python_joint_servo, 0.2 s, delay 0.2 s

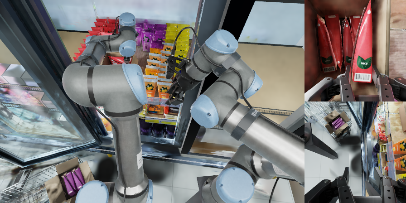R joints -49 -62 -121 -67 106 -34, 322 -52 323, 8 43 -90, 98 -22 -1, 49. L joints -91 -125 -76 -58 97 -81, 757 129 135, 20 11 -97, 97 -19 18, 41. Camera -102 40 928, 56 -3 -83, -8 -100 -2
right.servo_j([-0.860, -1.077, -2.108, -1.166, 1.849, -0.599])
right.gripper.move(0.049)
left.servo_j([-1.590, -2.187, -1.328, -1.005, 1.687, -1.419])
left.gripper.move(0.041)

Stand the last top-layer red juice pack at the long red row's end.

right.gripper.move(0.048)
left.servo_j([-1.590, -2.189, -1.331, -1.000, 1.688, -1.419])
